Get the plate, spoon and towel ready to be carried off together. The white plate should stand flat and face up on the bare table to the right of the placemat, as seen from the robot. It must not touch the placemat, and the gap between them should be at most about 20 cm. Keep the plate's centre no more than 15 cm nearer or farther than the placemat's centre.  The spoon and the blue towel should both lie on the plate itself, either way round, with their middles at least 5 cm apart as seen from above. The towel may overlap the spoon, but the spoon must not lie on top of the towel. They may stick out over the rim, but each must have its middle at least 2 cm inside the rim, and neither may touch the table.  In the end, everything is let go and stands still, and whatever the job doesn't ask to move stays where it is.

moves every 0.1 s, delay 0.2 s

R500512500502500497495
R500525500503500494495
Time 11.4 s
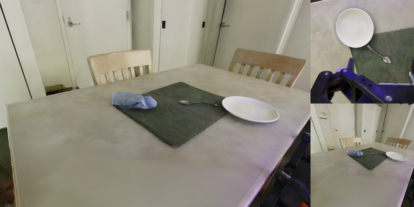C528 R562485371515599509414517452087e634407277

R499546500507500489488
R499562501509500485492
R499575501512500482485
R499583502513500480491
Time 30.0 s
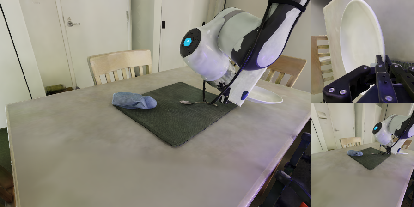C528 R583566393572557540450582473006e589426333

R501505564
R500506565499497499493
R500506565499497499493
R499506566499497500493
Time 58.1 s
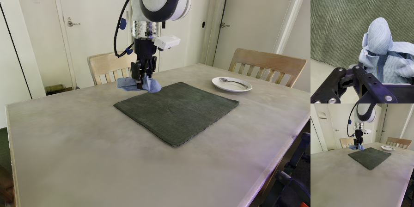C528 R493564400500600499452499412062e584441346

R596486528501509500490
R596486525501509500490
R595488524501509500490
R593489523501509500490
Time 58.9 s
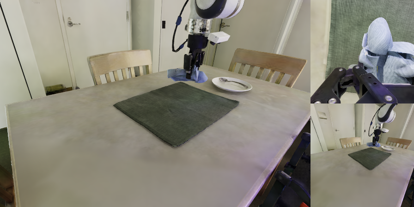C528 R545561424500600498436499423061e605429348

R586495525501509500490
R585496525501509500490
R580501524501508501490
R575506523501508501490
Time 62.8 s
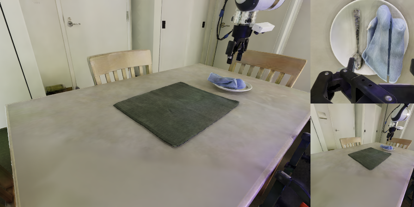C528 R597550452503600503422505437087e621427349

R494494499496498504500
R494500496496498504500
R494501495496497504500
R494501495496497504500
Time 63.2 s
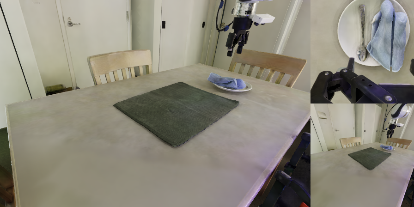C528 R597544456504600503422505438087e621427349

R494501495496497504500
R495501497497498503500
R498501499498499502500
hold
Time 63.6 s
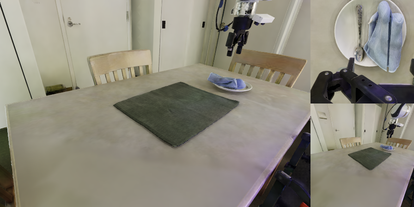C528 R596544455502600501423503437087e621427349

hold
hold
hold
hold
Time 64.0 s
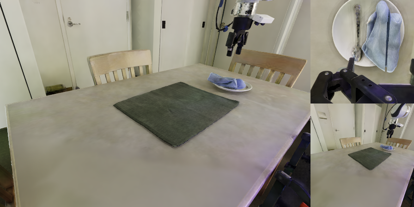C528 R596544455500600500423500436087e622427349

hold
hold
hold
hold
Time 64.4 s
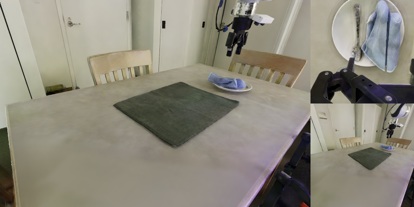C528 R595544455500600500423500436087e622428349

hold
hold
hold
hold
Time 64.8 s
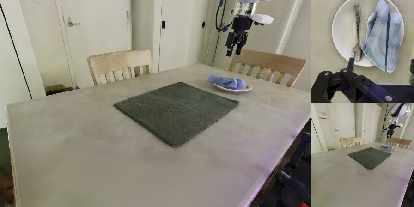C528 R595544455500600500423500436087e622428349

hold
hold
hold
hold
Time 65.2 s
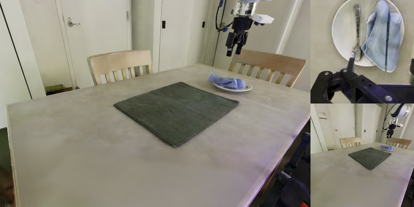C528 R595544455500600500423500436087e622428349

done
